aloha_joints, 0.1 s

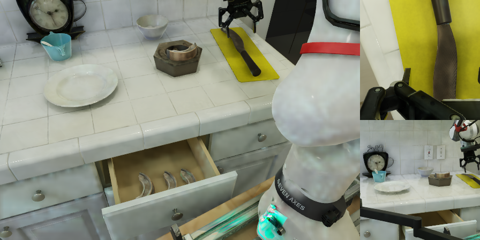R joints -11 26 -14 -103 -6 120 10, 538 -282 273, -23 -11 -97, 50 84 -21, 87. Camera -130 374 714, 62 -38 -69, -51 -86 1
[-0.193, 0.448, -0.248, -1.803, -0.106, 2.094, 0.176, 0.99]

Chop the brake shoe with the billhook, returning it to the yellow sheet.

[-0.205, 0.447, -0.244, -1.916, -0.077, 2.271, 0.214, 1.00]
